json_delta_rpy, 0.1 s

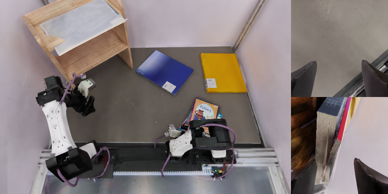R 131 -230 59, 85 -39 -35, 35 -8 93, 52. L 207 315 210, 45 -44 -78, -69 -72 1, 63. Camera -166 12 954, 48 4 -87, 0 -100 -4

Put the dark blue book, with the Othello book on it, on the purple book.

{"right": {"position": {"x": -4.8, "y": 2.7, "z": 3.9}, "rotation": {"roll": 0.3, "pitch": 0.6, "yaw": 0.0}, "grip": 0.58}, "left": {"grip": 0.70}}
